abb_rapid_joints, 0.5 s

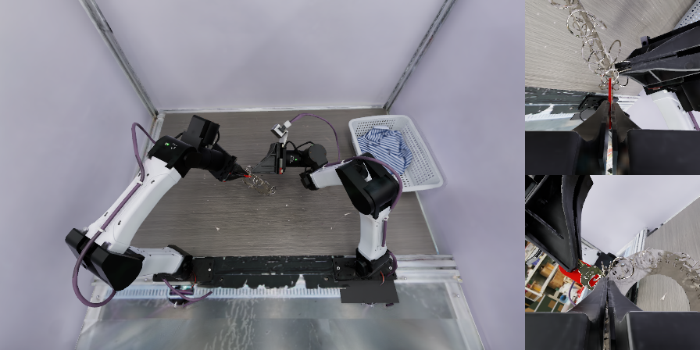R joints 31 116 55 88 -62 78, 275 52 216, -10 97 21, 56 23 -80, 2. L joints -29 77 80 -61 13 -76, 243 89 249, 34 -45 -82, 59 -58 56, 3. Camera -112 15 856, 49 2 -87, 0 -100 -3
T_ROB_R: MoveAbsJ [30.6,116.3,54.9,87.7,-62.5,78.1], vmax, fine, tool0;
T_ROB_R: g_MoveTo 2.1;
T_ROB_L: MoveAbsJ [-28.6,76.8,80.2,-61.3,13.1,-76.5], vmax, fine, tool0;
T_ROB_L: g_MoveTo 3.4;

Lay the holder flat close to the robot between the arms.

T_ROB_R: MoveAbsJ [30.6,116.9,54.6,88.1,-61.5,78.4], vmax, fine, tool0;
T_ROB_R: g_MoveTo 0.0;
T_ROB_L: MoveAbsJ [-27.4,81.7,88.4,-65.0,15.3,-55.9], vmax, fine, tool0;
T_ROB_L: g_MoveTo 0.0;
